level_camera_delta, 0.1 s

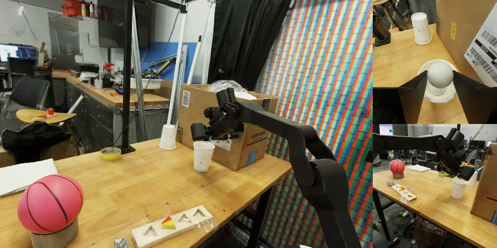R 111 270 732, -30 64 70, 92 0 39, 38. Camera 412, 3 29 96, 99 -11 0

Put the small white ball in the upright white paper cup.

R500503503500501500497
